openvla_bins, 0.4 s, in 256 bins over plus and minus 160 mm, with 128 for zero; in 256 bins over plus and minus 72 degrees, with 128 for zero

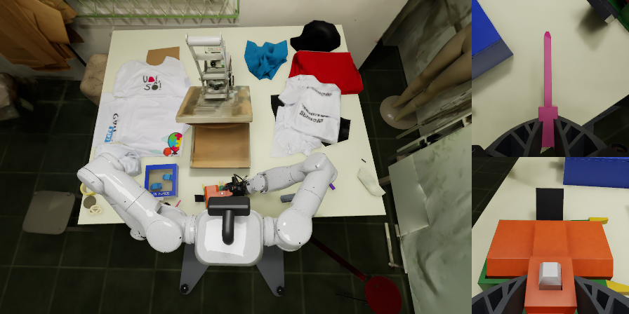R -67 204 1286, -81 29 51, -14 -94 30, 32. L -336 294 1224, 19 3 98, 86 47 -18, 13. Camera 1343, -1 -32 -95

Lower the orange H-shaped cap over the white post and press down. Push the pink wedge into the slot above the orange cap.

129 128 132 128 128 128 0 128 128 128 128 128 128 0
